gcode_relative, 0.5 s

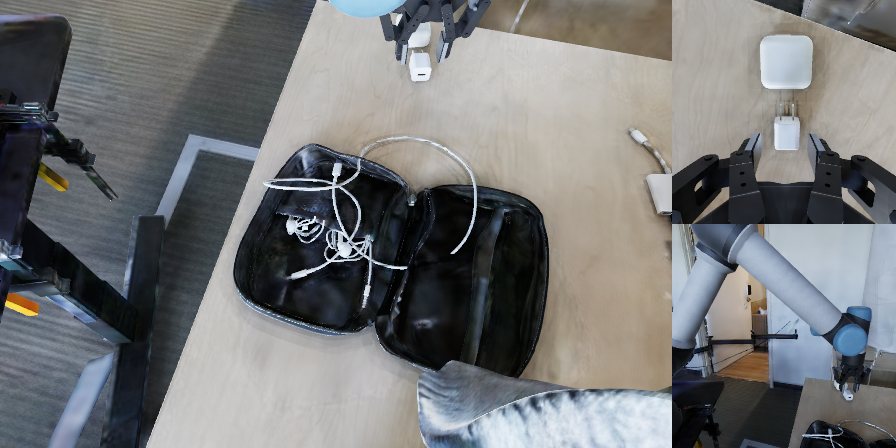R 627 134 49, -1 0 -100, 100 0 -1, 42. Camera 483 -372 554, 2 45 -89, 100 -6 0

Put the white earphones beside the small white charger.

G91 G1 X0.3 Y0.0 Z52.0
